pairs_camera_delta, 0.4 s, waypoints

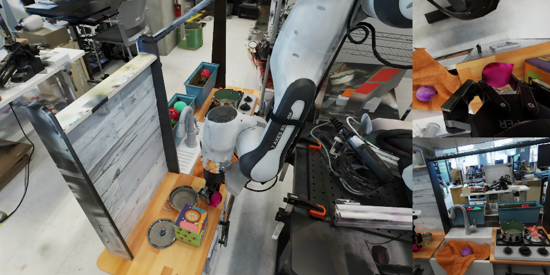R 20 196 800, -5 74 67, -52 55 -65, 54. Camera 883, 1 -75 -66

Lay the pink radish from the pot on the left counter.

position x=-1 y=+4 z=+13 rotation rx=+0.5 ry=+1.1 rz=+2.6 grip=-40
